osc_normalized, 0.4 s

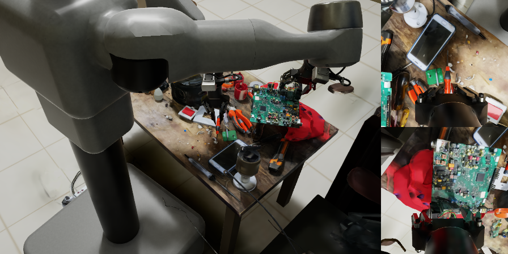R 608 -262 130, 16 32 -93, -56 81 18, 74. L 391 -118 51, 3 -15 -99, -54 83 -15, 15. Camera -325 -591 947, 52 44 -73, 64 -77 0

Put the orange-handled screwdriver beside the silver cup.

[0.000, 0.000, 0.000, 0.000, 0.000, 0.000, 0.24, -0.124, 0.251, 0.037, -0.005, -0.001, -0.051, 1.00]
